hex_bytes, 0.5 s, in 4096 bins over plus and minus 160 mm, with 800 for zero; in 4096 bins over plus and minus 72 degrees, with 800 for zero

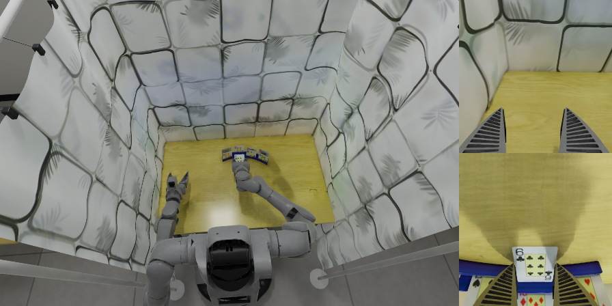R 28 1423 747, -3 68 73, -100 0 -4, 59. L -325 1346 621, -6 50 86, 100 -1 7, 89. Camera 1447, -2 87 49, 100 3 0

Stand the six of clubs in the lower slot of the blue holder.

79C80F6FE7997D98679918008008008008008003FF
